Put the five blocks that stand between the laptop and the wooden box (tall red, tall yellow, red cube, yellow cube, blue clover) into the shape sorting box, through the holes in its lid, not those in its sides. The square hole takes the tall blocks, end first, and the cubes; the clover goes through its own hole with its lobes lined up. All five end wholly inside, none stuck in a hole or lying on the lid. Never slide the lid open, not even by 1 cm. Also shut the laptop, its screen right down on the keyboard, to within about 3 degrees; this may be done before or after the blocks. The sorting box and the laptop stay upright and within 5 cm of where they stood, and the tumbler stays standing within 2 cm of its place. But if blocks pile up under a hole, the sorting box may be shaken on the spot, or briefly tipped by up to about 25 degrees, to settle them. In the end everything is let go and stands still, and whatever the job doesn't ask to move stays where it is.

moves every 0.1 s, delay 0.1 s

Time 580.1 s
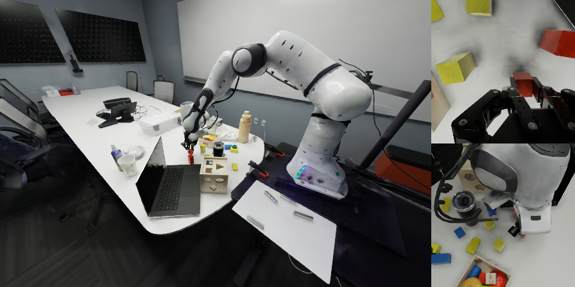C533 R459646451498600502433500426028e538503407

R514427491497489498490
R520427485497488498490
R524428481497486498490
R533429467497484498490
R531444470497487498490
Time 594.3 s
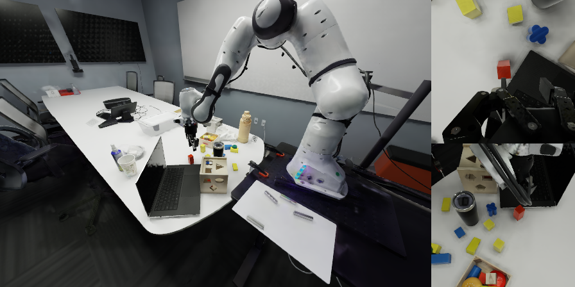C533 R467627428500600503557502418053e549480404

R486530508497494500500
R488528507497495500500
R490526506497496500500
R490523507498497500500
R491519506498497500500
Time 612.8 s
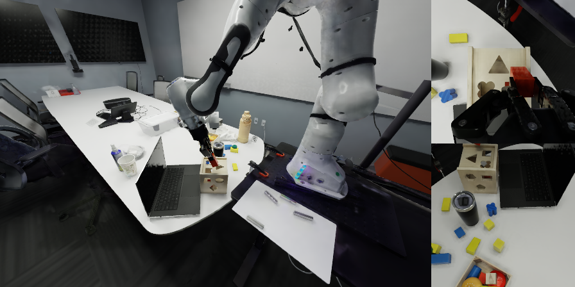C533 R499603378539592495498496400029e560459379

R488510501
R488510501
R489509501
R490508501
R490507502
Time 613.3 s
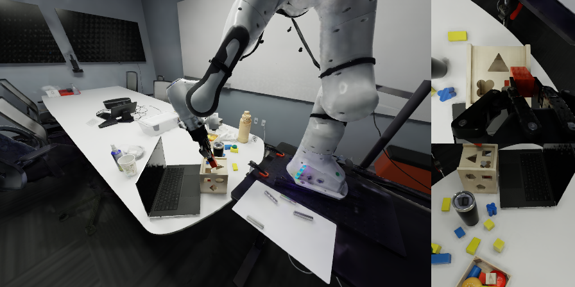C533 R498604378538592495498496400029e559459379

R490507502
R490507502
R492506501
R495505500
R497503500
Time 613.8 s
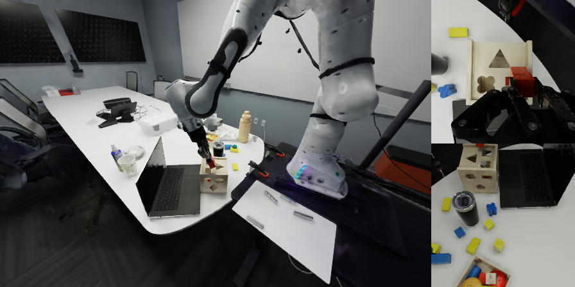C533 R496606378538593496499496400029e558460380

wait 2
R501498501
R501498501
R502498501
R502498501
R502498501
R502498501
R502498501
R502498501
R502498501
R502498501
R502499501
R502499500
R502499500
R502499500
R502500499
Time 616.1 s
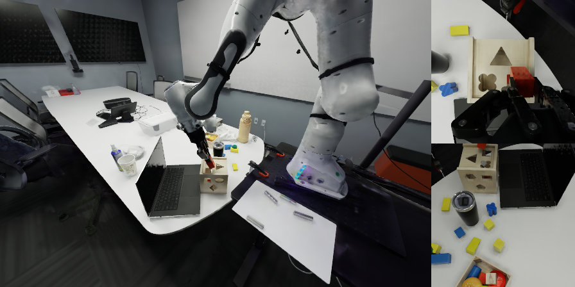C533 R495606379537593498499498400029e557461380

R489517498
R488516499501501502490
R487515499
R488514499
R488513499
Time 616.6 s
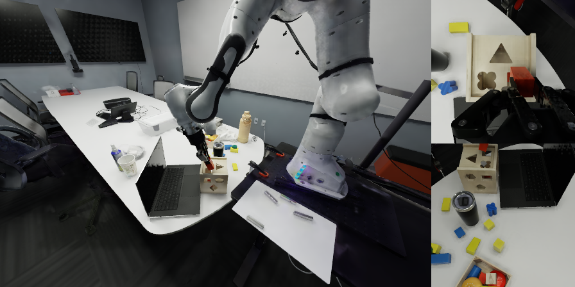C533 R495609379536593499499499400029e555462380

R488513499501500501490
R488513499
R488512498
R489513498
R489514499
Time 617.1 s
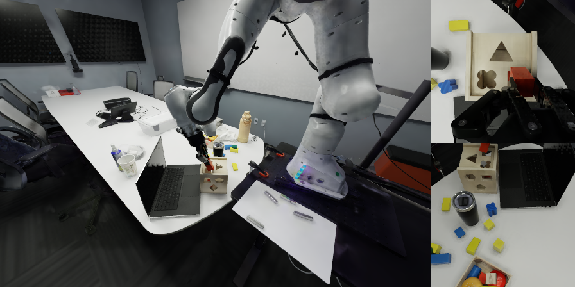C533 R494610378535594500500500400029e554463380

R489515500
R489516500
R489516499
R489516499
R490515499
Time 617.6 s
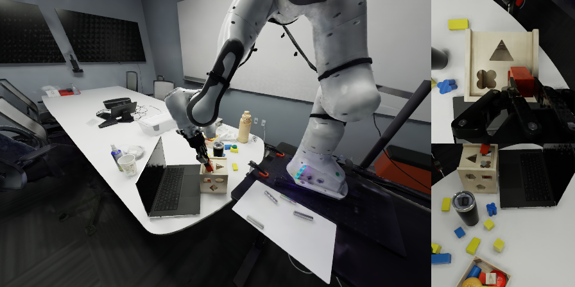C533 R494612379535594500500500400029e553464380

R490514499
R491514499
R491514499
R490513499
R490511499
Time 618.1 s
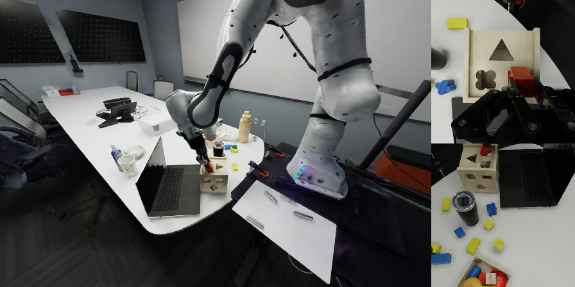C533 R494614379535594500500500400029e552465380

R490510499
R490510499
R490510499
R492510499
R495508499
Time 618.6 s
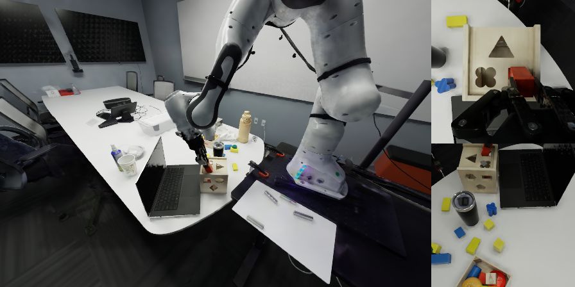C533 R493615379535594500499500400029e551465381

R498506499
R499502500
R499498500
R499496500
R499495500
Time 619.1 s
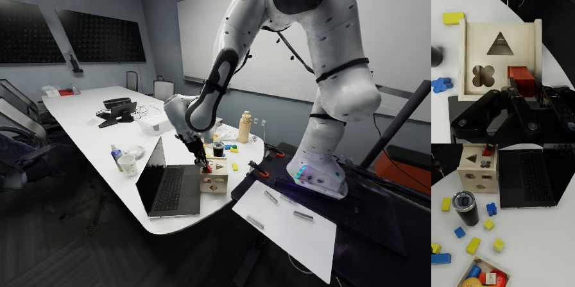C533 R492618378535594500499500400029e549467381

R499495500
R499495500
R499495500
R499496500
R499496500
R500497500
R501498500
R502499500
R503500500
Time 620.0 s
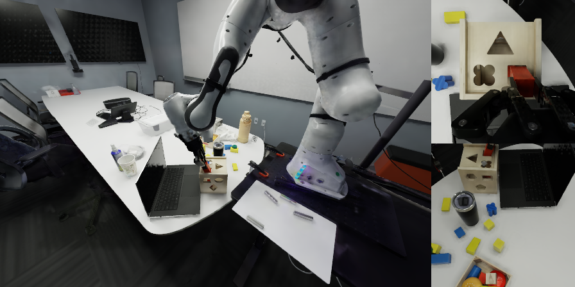C533 R491617378535594500499500400029e550467381

R503500500
R503500500
R503500500
R503500500
R503502500
R503504500
R503505500
R503506500
R503508500
R504509500
R504510500
R504510500
R503510501
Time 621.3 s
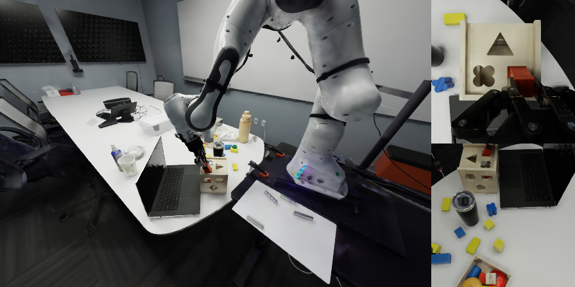C533 R492617378535594500499500400029e550467381

R502510501
R502510501500500501516
R502509501500500501516
R501508500500500501516
R500506500500500501509
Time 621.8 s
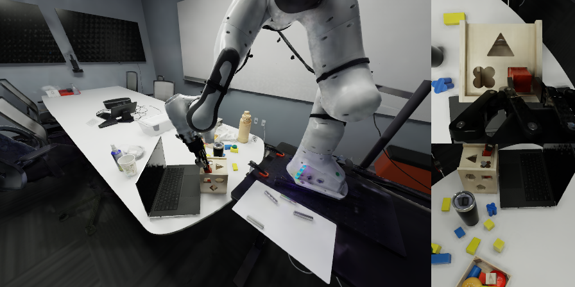C533 R493618379535594500499500400040e549467381

R499504500
hold
hold
hold
hold
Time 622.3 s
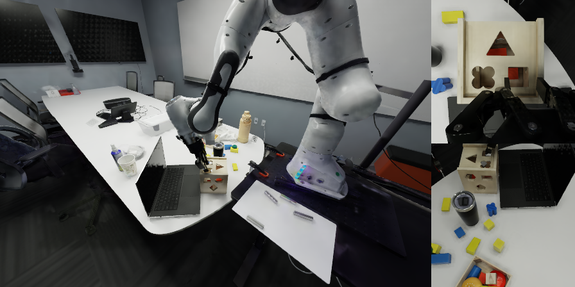C533 R493620378534594500499500400045e549468382

hold
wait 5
R499490507500500500509
R498481514500500500509
R496478527500503501506
R495476539500505502500
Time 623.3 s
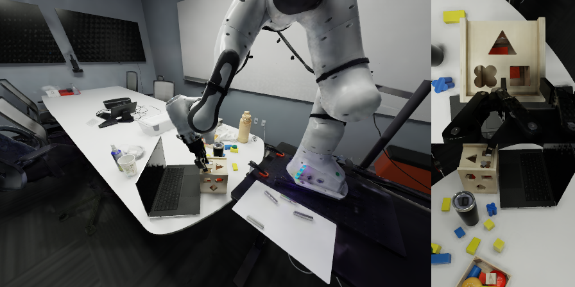C533 R491618381532595500498501400054e550467382

R497478541499506502500
R498483544498506503500
R498489543498507504500
R496492544497507504500
R495495532497505504500
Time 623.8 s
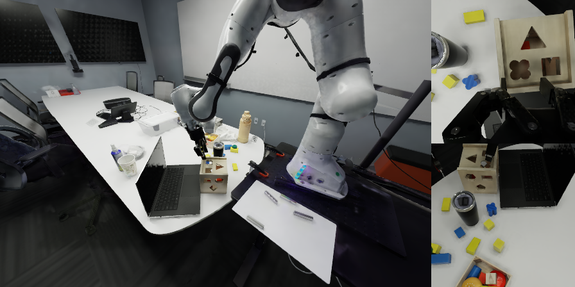C533 R490613399528596500487504401054e554465386

R494497532497505505500
R492499534497506505500
R491501539497507506500
R492502532497506505500
R491504534497506505500
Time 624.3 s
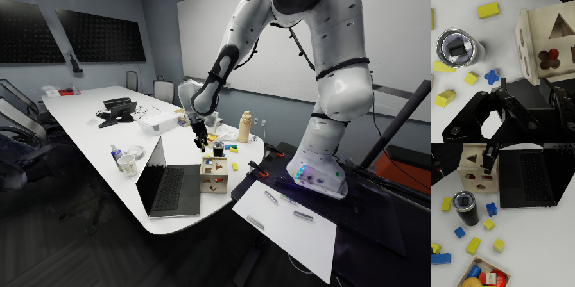C533 R489612414522598499478504403054e556465390

R490506536497506505500
R488508540497507506500
R489508533497505505500
R489510535497506505500
R488512537498506505500
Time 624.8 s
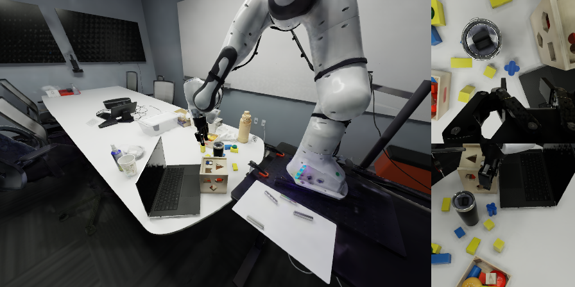C533 R487613428516599498468503405054e556467395

R487513541498507506500
R488512534498505505500
R489516534498505505500
R488521535498506505500
R487525539499507506500
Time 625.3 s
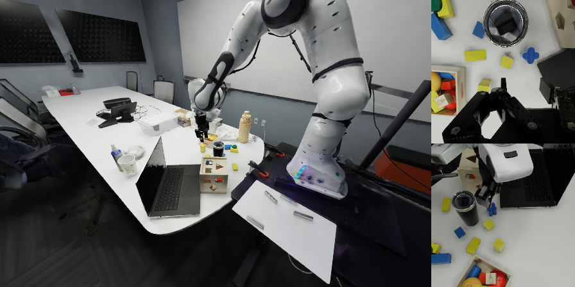C533 R485617441510600499459503409054e555472401

R488522532499505505500
R489527531499506505500
R488532530499507506500
R488534531500507506500
R490530526499506505500
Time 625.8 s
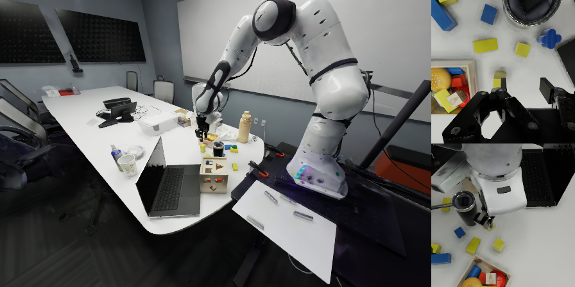C533 R483624452505600500452502412054e552478406

R491530522499505503500
R490527518499504503500
R490524515499503503500
R491522513499502502500
R492519511498502502500
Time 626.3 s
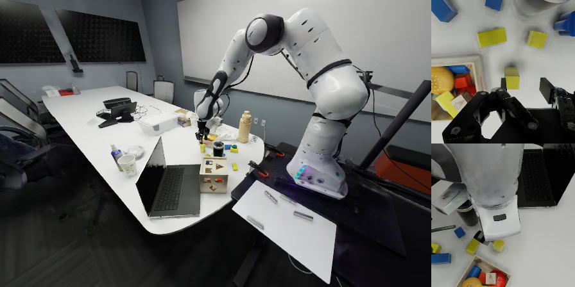C533 R482633459502600502448502415054e550486411

R493514509498502502500
R493512508
R494511507
R494512507
R494512507
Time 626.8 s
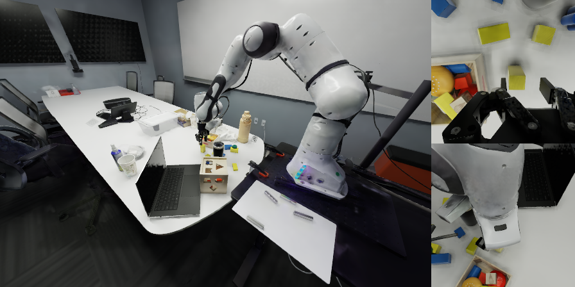C533 R482637462501600502447502415054e548490413

R494513507
R495511506
R495508505
R496506503
R496504503
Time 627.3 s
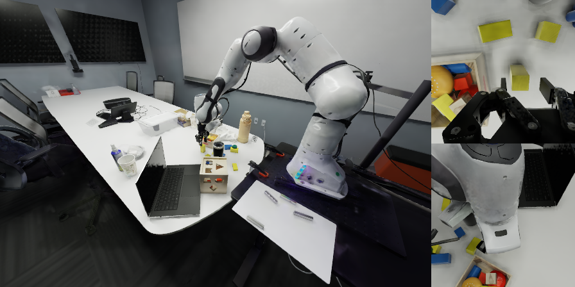C533 R481640463501600502446502416054e548493414

R496504502
R496504502
R497504502
R498503501
R498502500
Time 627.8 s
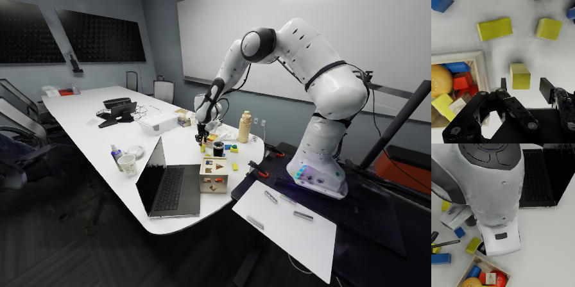C533 R481641464500600501446501416054e548493414

R498500498
R499499498
R499498498
R501499498
R501499499
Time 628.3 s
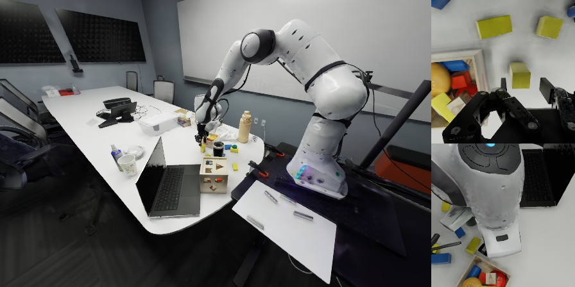C533 R480641464499600500446500416054e548494414

R502499499
R502499499
R502499499
R502499499
R501499499
R501499499
R501499499
R502499499
R502499499
R502499499
R501499499
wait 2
R501503500500499500500
R501508500500498500500
R501512500
R501515500
R500516500
R498515502
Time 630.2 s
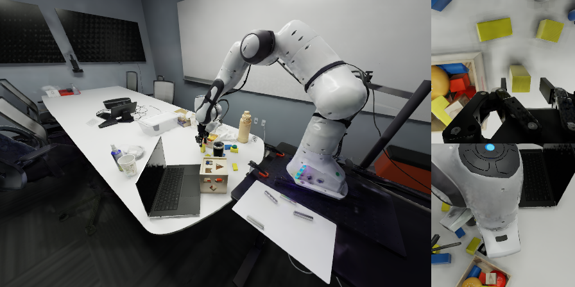C533 R481643463501600499447499415054e547495415

R497513503
R495511505
R494509506
R493508507
R493507507
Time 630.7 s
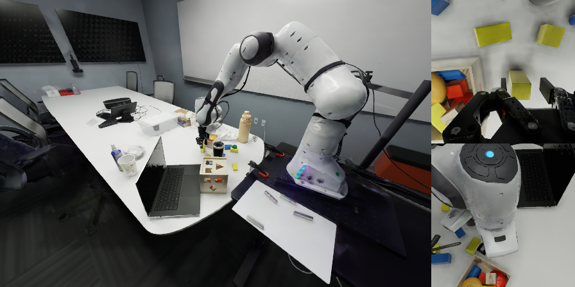C533 R482645462501600498447499415054e547496415

R493507507
R494507506502500501460
R496506504502500501460
R498504503501500500460
R499501502501500500460
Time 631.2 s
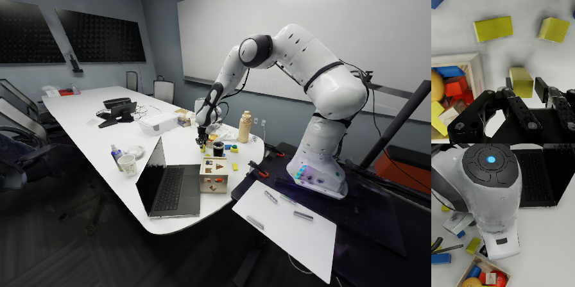C533 R481646463500600499447499415035e547498416

R500499502501500500469
R501499501501500500471
R502499500501500499471
R502499500501500499471
R502499500
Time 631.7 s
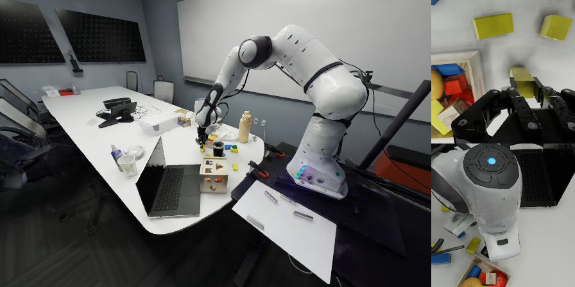C533 R480647464500600500448499415029e546499416

R502499500
R502499499
R502499499
R503490495
R504480490
R506464482499500499490
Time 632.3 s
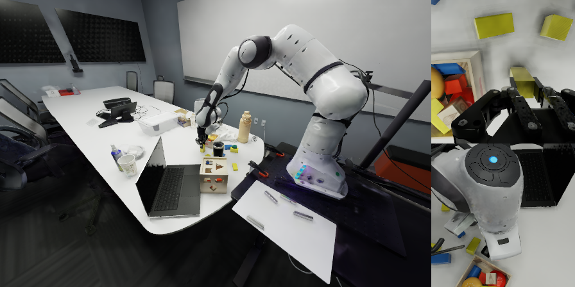C533 R480646464500600501448501415029e546497414

R508450474498499499490
R511435466497495497490
R515426458495492494490
R515441463495493494490
R517440462494492494490
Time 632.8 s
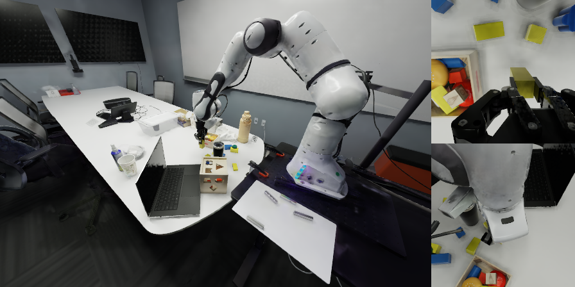C533 R479629457502600500452501412029e550485409

R519439461494490493490
R521436454493488492490
R521432448493486491490
R522435439494486491490
R524441433494486491490
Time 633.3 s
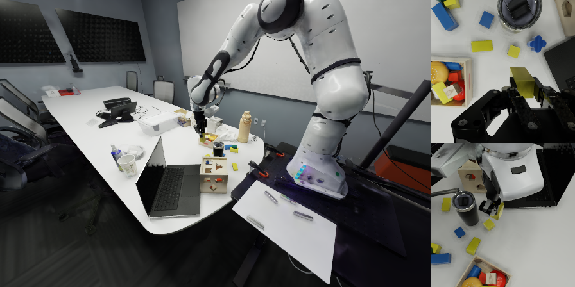C533 R482611446510599496460500408029e556472402

R525456434495487492490
R526468438495487493490
R525477442495488493490
R522485459496491495490
R520489460497492495490
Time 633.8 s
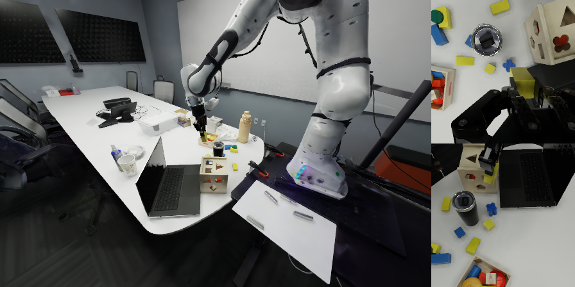C533 R486598425519598493472499404029e561462391

R520491458497491495490
R521491451496491494490
R517491461497492495490
R517490460497492495490
R518491458498493494490
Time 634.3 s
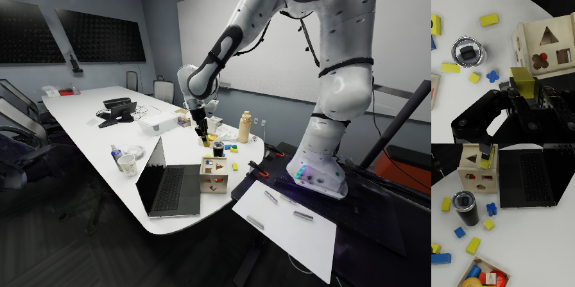C533 R490598410525597493481498402029e563459387

R520491452497492494490
R517491461498494495490
R517493459498494495490
R518494458498494494490
R519496453498493493490
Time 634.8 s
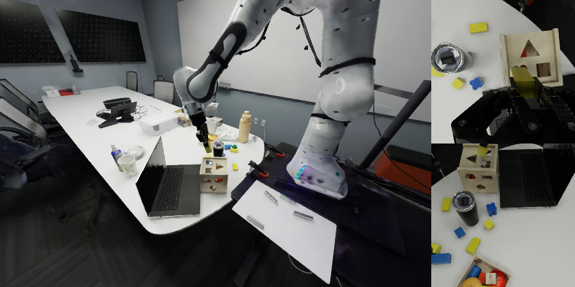C533 R493598396530595493490496401029e563458383

R519500452499493493490
R517502456499494494490
R516503464499495495490
R514506474499495495490
R512509481499496495490
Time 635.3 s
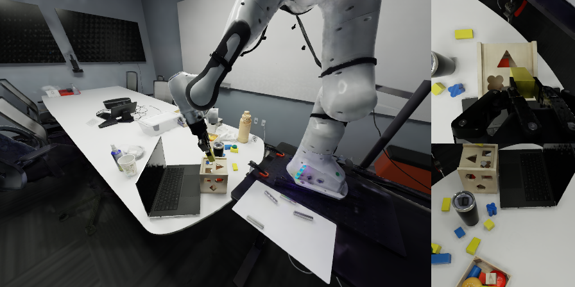C533 R497600383535593495496496400029e562458380

R509510486499497496490
R504509490499498497490
R500508493
R495507494500499499490
R492505495
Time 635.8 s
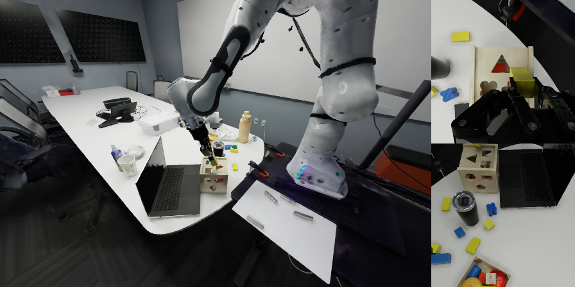C533 R499604380539592496499496400029e559459379

R490506494501500501490
R489506495
R491505495
R493504495
R494502496
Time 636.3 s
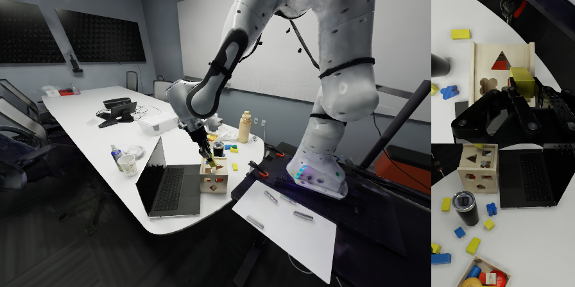C533 R497606379538592498499498400029e558460380

R495501496
R495501496
R496501496
R496501496
R498500497
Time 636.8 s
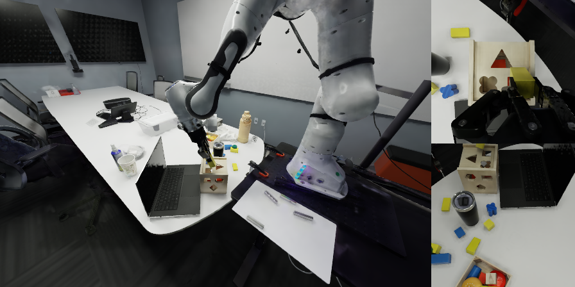C533 R496606379538593497499498400029e557461380

R499500497
hold
hold
hold
hold
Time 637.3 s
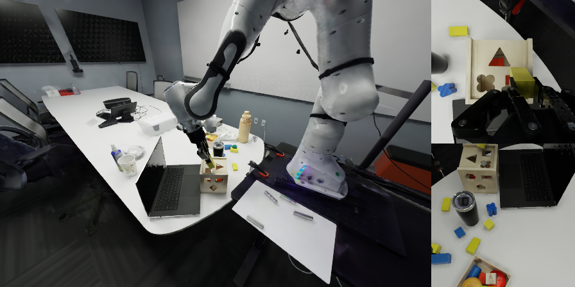C533 R496606378538593497499497400029e557461380

R501499501
R501499501
R501499501
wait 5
R499502500
R496506500501500501490
R494509500
R492512500
R491513499
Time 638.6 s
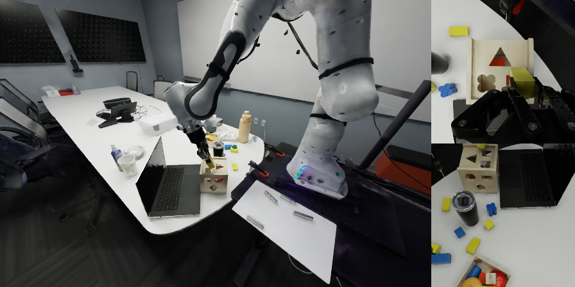C533 R496607379538593497499498400029e556461380

R490514499501500502490
R490513499501500503490
R490512499501500503490
R490510499502500503490
R491509499502500503490
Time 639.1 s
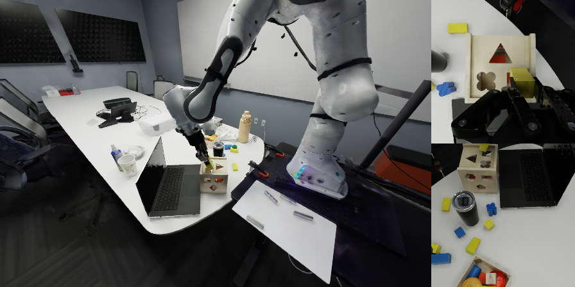C533 R494610379538593498499498400029e554464381

R491509498502500504490
R492509498502500504490
R493508499502500503490
R494508500502499503490
R494509500501499503490
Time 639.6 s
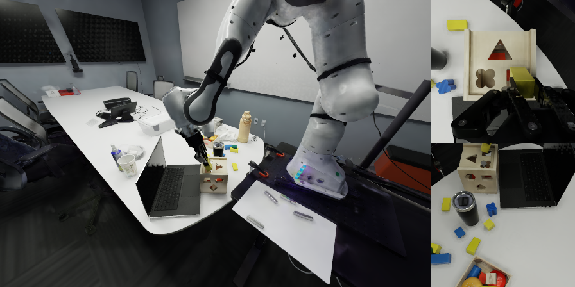C533 R493611378537593499499499400029e553464381

R494510500501500503490
R495510500
R495511501
R495511502
R495511502
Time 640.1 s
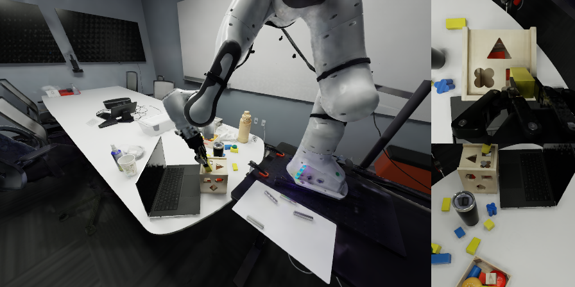C533 R493613378536593499499499400029e552465382

R495511502
R496510501
R496510501
R496510501
R496508502
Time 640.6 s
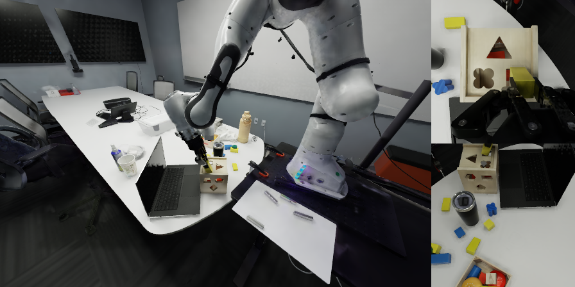C533 R493615378536593499499499400029e551466382

R496507502
R496506502
R496506502
R496506502
R497505501
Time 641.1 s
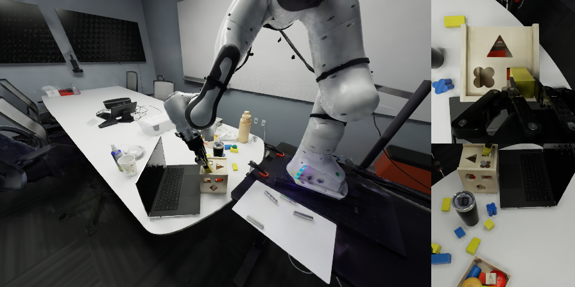C533 R492616378535594499499500400029e550466382

R499504500
hold
hold
hold
hold
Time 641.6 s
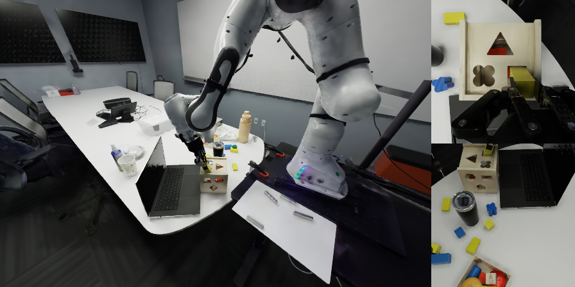C533 R492617378535594500499500400029e550467381

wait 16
R501501500
R502503500
R502505500
R502506500
R502507500
R502508500
R501508500
